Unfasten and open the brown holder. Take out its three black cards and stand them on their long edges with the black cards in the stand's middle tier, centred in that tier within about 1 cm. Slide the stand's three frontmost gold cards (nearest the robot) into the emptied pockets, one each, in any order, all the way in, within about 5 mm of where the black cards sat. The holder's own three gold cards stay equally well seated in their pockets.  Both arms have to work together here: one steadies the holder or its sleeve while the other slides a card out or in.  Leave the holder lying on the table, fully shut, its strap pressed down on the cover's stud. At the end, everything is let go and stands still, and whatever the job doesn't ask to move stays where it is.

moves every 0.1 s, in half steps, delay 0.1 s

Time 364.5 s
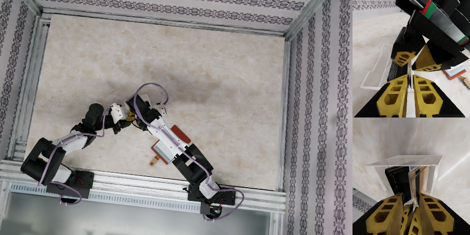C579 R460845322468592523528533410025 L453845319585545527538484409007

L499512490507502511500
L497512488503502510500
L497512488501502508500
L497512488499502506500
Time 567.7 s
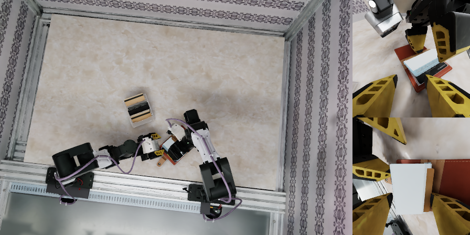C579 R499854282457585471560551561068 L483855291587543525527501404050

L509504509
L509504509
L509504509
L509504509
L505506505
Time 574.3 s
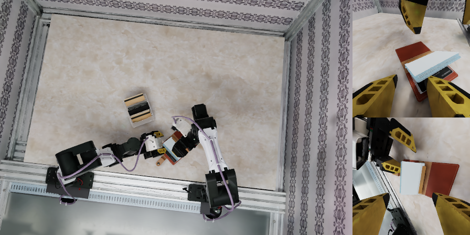C579 R505840286458588477556545570080 L485856293586544525527501404050

R564500442515450476500
R563504440515450476500
R562506442513452476500
R556508447509458477500
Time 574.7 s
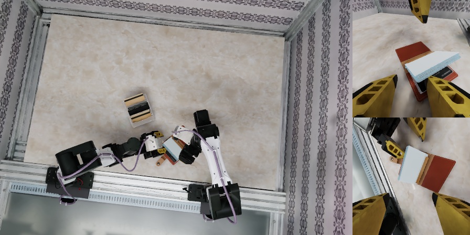C579 R512838281469593483542529586080 L485856293586544525527501404050

R551508454506464479500
R542510463500474482500
R538510463498476484500
R536510465498478484500
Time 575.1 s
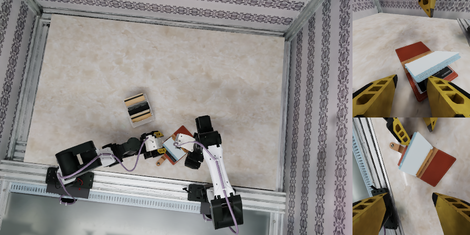C579 R516837278476596488530519594080 L485856293586544525527501404050

R536510463498478484500
R536508463498480484500
R536508463498480484500
R532508464494484487500
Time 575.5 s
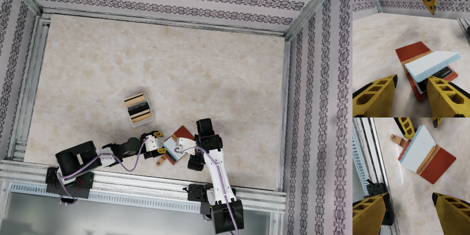C579 R519837276480598492522513597080 L485856293586544525527501404050

R526510469492488487500
R523512471489492489500
R521512473489494489500
R519512474489494489500
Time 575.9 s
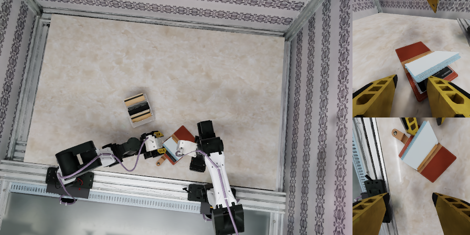C579 R520837275482598493518510598080 L485856293586544525527501404050

R519510474489496489500
R515508478489498491500
R510506485493498495500
R505504491
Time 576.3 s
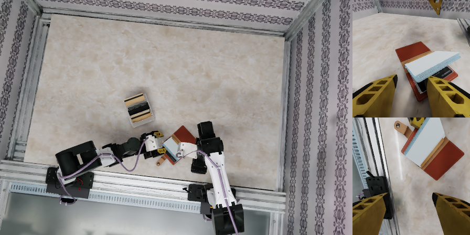C579 R522838273486598490517513598080 L485856293586544525527501404050

R503502496
hold
hold
hold
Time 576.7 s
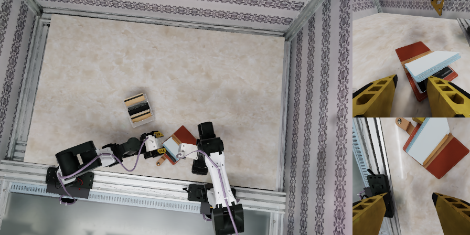C579 R522838272487598488516514598080 L485856293586544525527501404050

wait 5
L504496503
L509494505
L513492508
L517490510
L522486512
L524482513
L524480513
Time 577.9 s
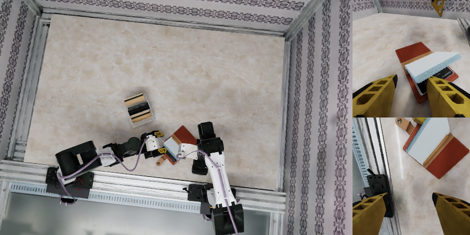C579 R522838272487598488516514598080 L486855294586544525527501404050

L522480513
L520480512
L515482510
L513482508
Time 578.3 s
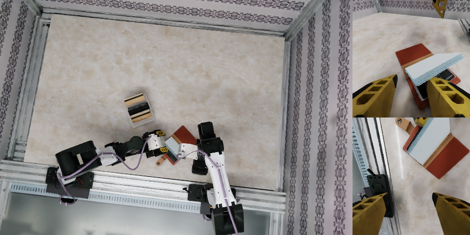C579 R522838272487598488516514598080 L488855294586545525527501404050

L513480508
L513480508
L513480508
L511480509
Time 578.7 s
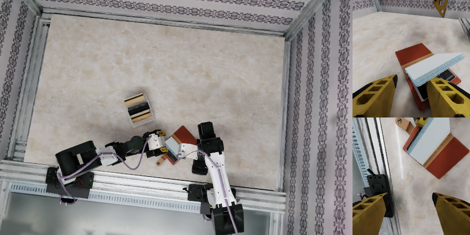C579 R522838272487598488516514598080 L488855295586545524527500404050

L507482505
L504488503
L502494502
hold
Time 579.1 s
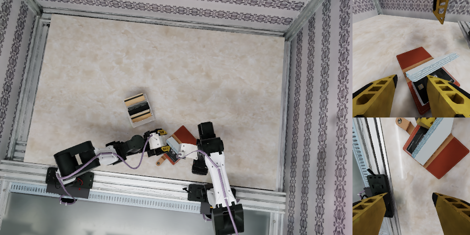C579 R522838272487598488516514598080 L490853295586544525527501404050

hold
hold
L508494503
L517486506
L526482511
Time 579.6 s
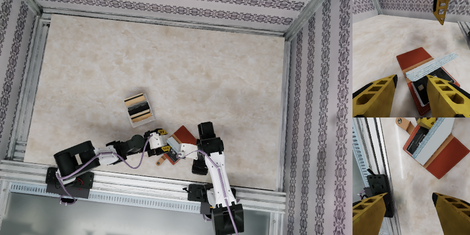C579 R522838272487598488516514598080 L490852296586544525527500404050

L527480511
L526486511
L526492513
L526498515
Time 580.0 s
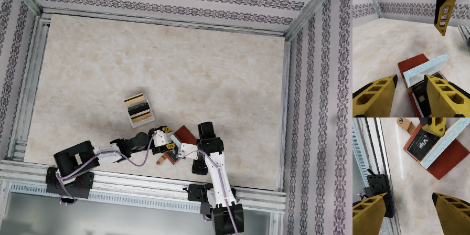C579 R522838272487598488516514598080 L495848298587543525527501404050

L528504517
L526516517
L524530517499500506500
L513544510497500508500
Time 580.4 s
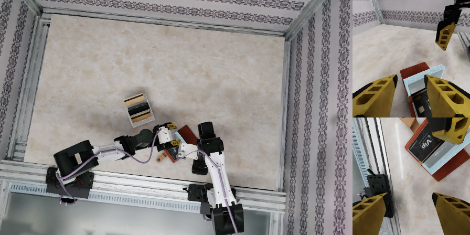C579 R522838272487598488516514598080 L501843301589539525527501404050

L509556509495500513500
L507558507495500513500
L509558509495500513500
L503560506495500513500
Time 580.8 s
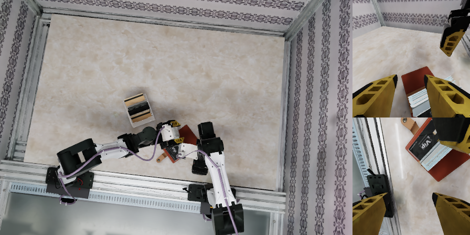C579 R522838272487598488516514598080 L504842303589538526527501404050

L500562504495502513500
L500564504495500513500
L503566506496500515500
L503566508496500515500
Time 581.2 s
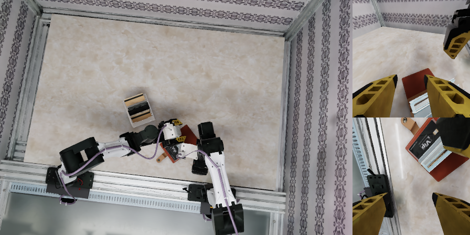C579 R522838272487598488516514598080 L506843304589537525527501404050

L498566504496500515500
L494566501494500515500
L490566497494500515500
L490566497494500515500
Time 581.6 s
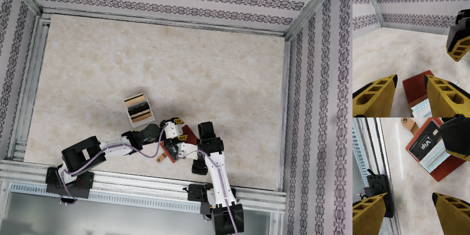C579 R522838272487598488516514598080 L507843306589537525527501404050

L490566497494500515500
L490564497496500515500
L487564495496498515500
L483564494494498517500
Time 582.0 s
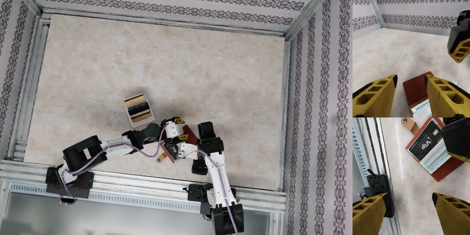C579 R522838272487598488516514598080 L508843306590536525526501404050

L481564492494498519500
L481564492494500519500
L481562490494500519500
L481562490492500519500
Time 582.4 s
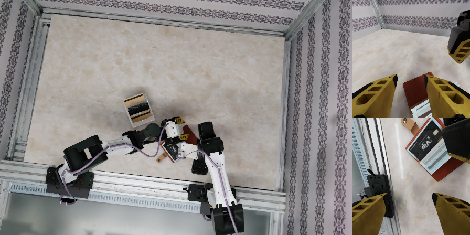C579 R522838272487598488516514598080 L509843306590535525527501404050

L481562492492500519500
L481562492494498519500
L487554493494498519500
L492546497492498519500
L496540500492500519500
L500532500492500519500
L502530504494500517500
L507526505496500515500
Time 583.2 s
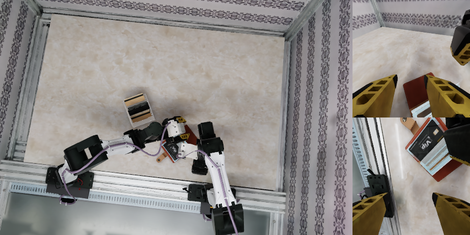C579 R522838272487598488516514598080 L510843307589538525527501404050

L509526507497500510500
L511524509497500508500
L511524509499500508500
L511524507497500508500
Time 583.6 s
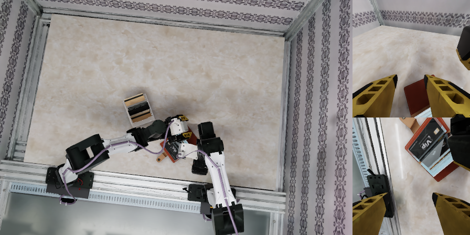C579 R522838272487598488516514598080 L512844309588540525527501404050

L509524505497500508500
L509524505497500508500
L509522505499500508500
L509522505499500506500
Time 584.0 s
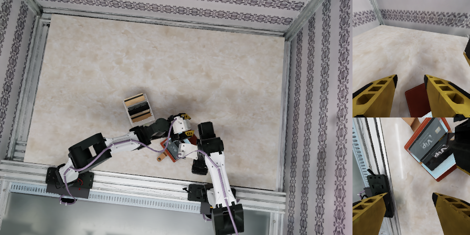C579 R522838272487598488516514598080 L515844311588541525527501404050

L504520502499500506500
L500520498499500506500
L498518496499500506500
L496518497499500506500
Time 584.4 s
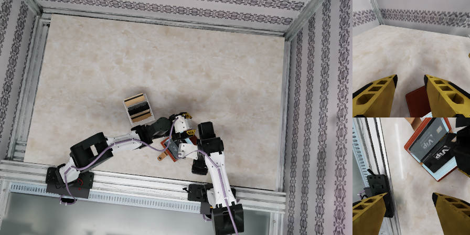C579 R522838272487598488516514598080 L516845311588541525527501404050

L496518497499500506500
L496518497499500506500
L496518497499500506500
L498518496499500506500
L496516497499500506500
L496516497
L495516495
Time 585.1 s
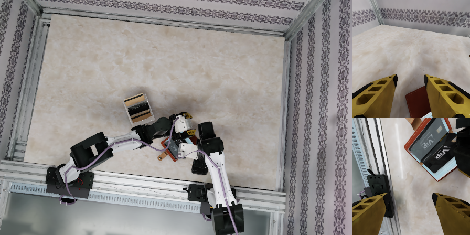C579 R522838272487598488516514598080 L516845311588541525527501404050

L495516495
L496516497
L496514498
L496512498
L498504500
L500496502
L502488504
L502478504
L498464504
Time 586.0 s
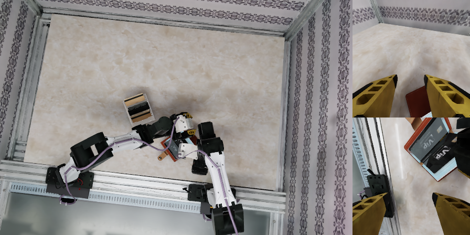C579 R522838272487598488516514598080 L516845312587543525527501404050

L494448503
L494446503
L495444505503500494500
L499446506503500492500
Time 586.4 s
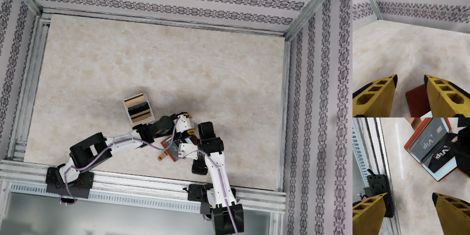C579 R522838272487598488516514598080 L516846311585547524527500404050

L501448508505500491500
L501446508505500491500
L501446508505500489500
L501448508505500489500
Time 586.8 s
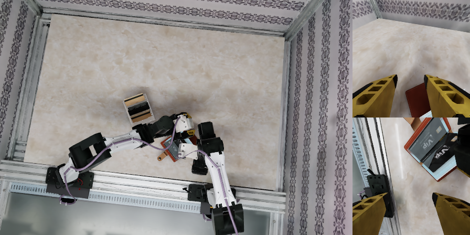C579 R522838272487598488516514598080 L515846311584548523527500404050

L505450509505500487500
L509450507504500485500
L511454505504500485500
L514460500502500486500
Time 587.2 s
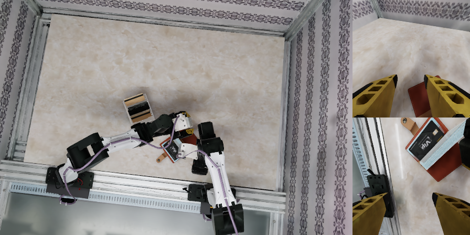C579 R522838272487598488516514598080 L514844312584549524527501404050

L512468499503500488500
L512476499501500490500
L510482499501500492500
L508488499501500494500
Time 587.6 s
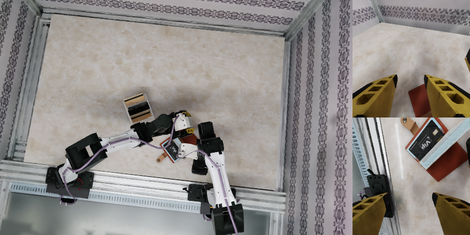C579 R522838272487598488516514598080 L515841312585546525527502404050

L506492497
L504494498
hold
hold
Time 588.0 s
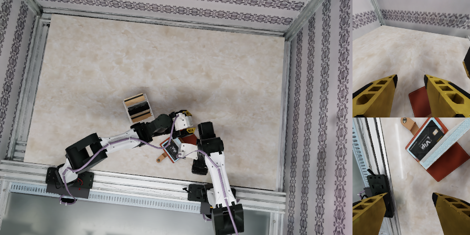C579 R522838272487598488516514598080 L515839313586544525527501404050

hold
L473502491497510512460
L446504484497520523460
L426508475494526533471
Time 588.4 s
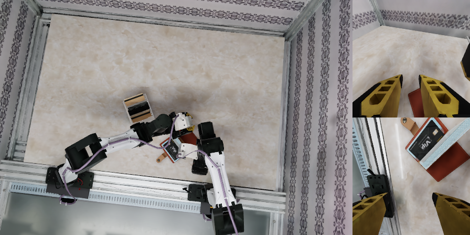C579 R522838272487598488516514598080 L515838312587544523525501403020

L419524478494528537490
L422546475493526539500
L440562473492520537500
L444566472490518535500
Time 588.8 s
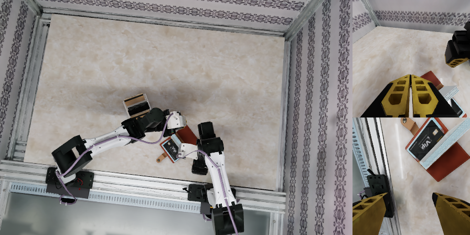C579 R522838272487598488516514598080 L507832311585550515515503401000

L449558476492516531500
L449544480493516527500
L452536484493514525500
L456534483493512523500
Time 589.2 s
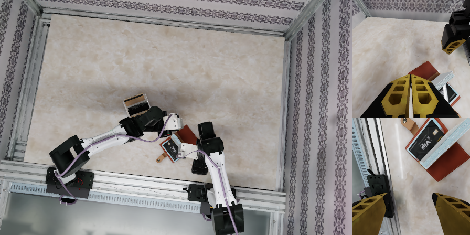C579 R522838272487598488516514598080 L503835309581558509509503400000

L458534483493512523500
L460532485494512521500
L462528486494512521500
L469526490494508517500
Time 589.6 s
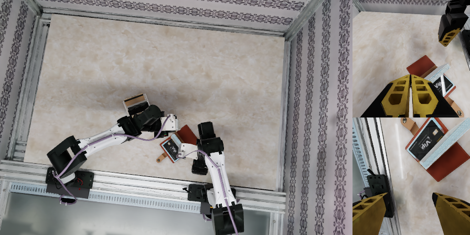C579 R522838272487598488516514598080 L499836308578563505504502400000

L477524491496506515500
L481520492495506511500
L483518494495504511500
L483518494495504511500
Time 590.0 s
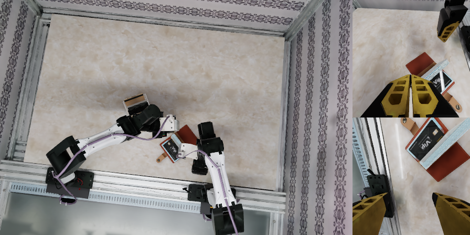C579 R522838272487598488516514598080 L498837307576565503503502400000

L483518496495504511500
L487514495497504508500
L492508497497502504500
hold
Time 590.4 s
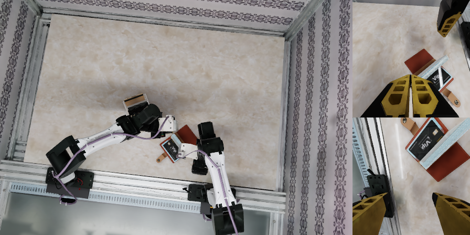C579 R522838272487598488516514598080 L496839307574567501501501400000

hold
L502498502
L504498503
L504498503
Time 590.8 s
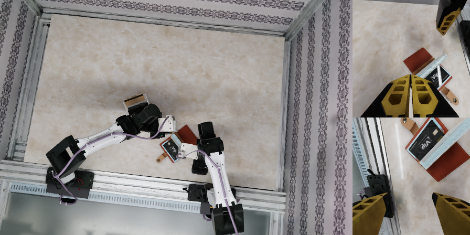C579 R522838272487598488516514598080 L495839306573568500501500400000

L502498504
L502502502
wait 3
R511518507505506509500
R522534513512510519500
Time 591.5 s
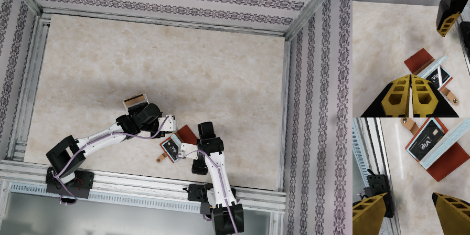C579 R523838272486598489517514598080 L496839307574568500501500400000

R532550514517512528500
R527556511522506532500
R522548515526502531500
R515540520528498529500
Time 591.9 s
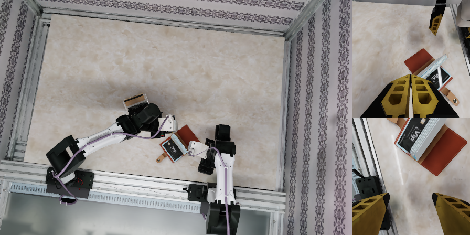C579 R529845273474596496529512595080 L496839307574567500501500400000

R508534519525496525500
R499526510518492518500
R495524505514492514500
R496522502512494515500
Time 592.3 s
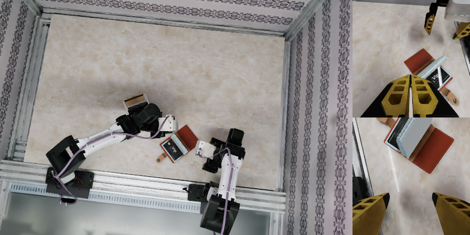C579 R533850276464593507531504595080 L496839307574567500501500400000

R500524498508498515500
R500524496508498513500
R496522497508496513500
R496522497508498513500
